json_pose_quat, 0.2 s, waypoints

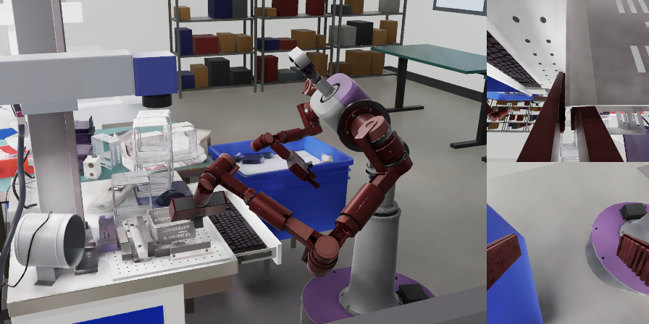R 158 -411 -83, -73 2 -69, 7 100 -4, 92. L 705 252 70, 17 -68 -71, 97 26 -1, 3. Base. Camera 680 1834 841, -8 -94 -34, -100 9 0
{"right": {"position": [0.158, -0.411, -0.083], "rotation": [0.396, -0.038, -0.917, 0.005], "gripper": 0.092}, "left": {"position": [0.705, 0.252, 0.070], "rotation": [0.297, 0.561, 0.736, -0.236], "gripper": 0.003}, "base": [0.000, 0.000, 0.000]}

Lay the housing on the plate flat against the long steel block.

{"right": {"position": [0.158, -0.411, -0.082], "rotation": [0.396, -0.038, -0.918, 0.005]}, "left": {"position": [0.706, 0.253, 0.068], "gripper": 0.000}, "base": [0.000, 0.000, 0.001]}
